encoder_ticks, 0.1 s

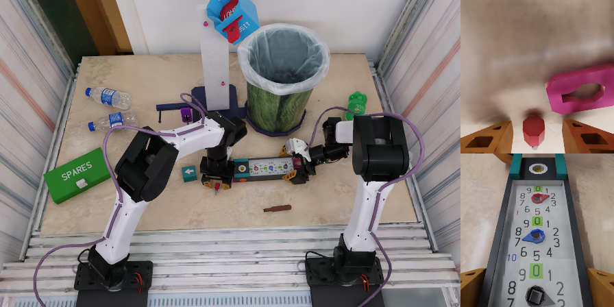R joints -2 121 63 -41 -59 -101, 314 -176 23, -5 85 -52, 100 5 -1, 68. L joints -42 130 96 -68 10 -33, 258 30 13, -27 2 -96, -17 -98 2, 32. Camera -168 -5 967, 49 0 -87, -2 -100 -1
2021,3420,2759,1578,1380,900,68,1568,3530,3141,1274,2160,1677,32

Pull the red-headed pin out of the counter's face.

2023,3418,2752,1610,1385,905,27,1567,3530,3141,1271,2157,1675,27
